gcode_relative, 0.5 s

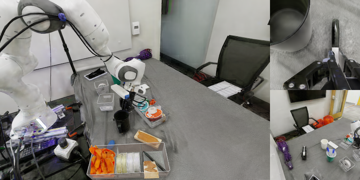R 432 -124 19, -43 -8 -90, -16 99 -1, 10. Camera 260 -731 621, 33 75 -57, 89 -44 -7

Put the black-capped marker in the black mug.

G91 G1 X-1.3 Y-3.8 Z101.3 A5.2 B-12.1 C4.2 S0.0
